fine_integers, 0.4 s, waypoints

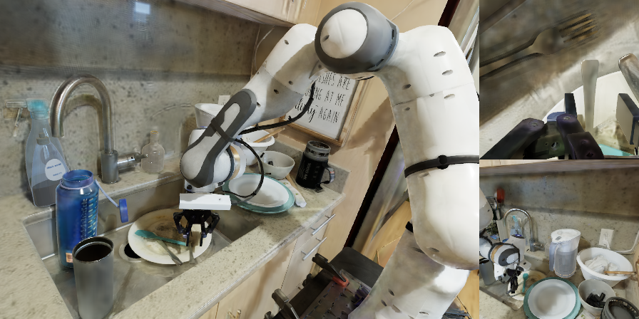R 505 105 85, -18 12 -98, 56 83 0, 36. Camera 39 533 652, 58 -71 -40, -71 -68 17
50504,10451,8460,-8656,-27977,-936,3646

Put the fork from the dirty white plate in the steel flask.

48022,12436,3877,-8155,-28197,-838,3564
